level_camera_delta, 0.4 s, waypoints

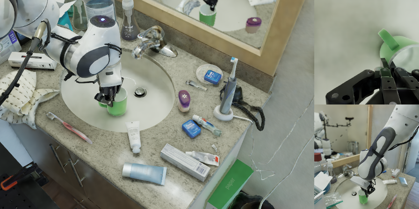R -162 928 711, -5 100 -5, 53 6 84, 5. Camera 874, 0 80 60, 100 0 0

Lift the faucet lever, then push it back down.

R500501498500499500544
